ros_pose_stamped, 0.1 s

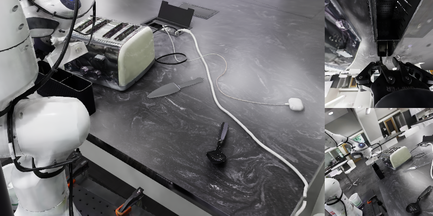R 367 417 138, 5 65 -76, -100 8 1, 42. Camera -310 -517 738, 67 43 -60, 53 -85 0
pose: {position: {x: 0.3670, y: 0.4169, z: 0.1379}, orientation: {x: -0.634, y: 0.691, z: 0.238, w: 0.254}}
gripper: {position: 0.0424}

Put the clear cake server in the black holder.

pose: {position: {x: 0.3673, y: 0.3947, z: 0.1759}, orientation: {x: -0.628, y: 0.698, z: 0.237, w: 0.250}}
gripper: {position: 0.0430}
